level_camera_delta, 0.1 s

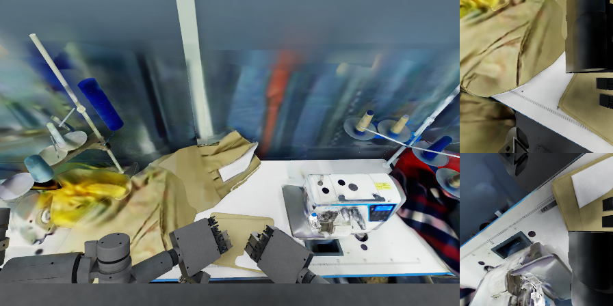R 178 795 183, 51 85 11, 10 7 -99, 141, tips -101 -5 162, -195 -156 131, -176 -182 130, -51 -80 43, -35 -101 41. L -120 780 199, -53 85 3, 26 13 96, 139, tips -106 17 159, -183 166 127, -159 188 130, -46 83 41, -29 103 40. Base. Camera 852, 0 76 65, 100 0 0

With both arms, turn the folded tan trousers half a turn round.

R497501480500493500498t499501500i500500500m500500500r500500500l500500500 L497502523501498500499t500500500m500500499r500500500l500500500 B500500500
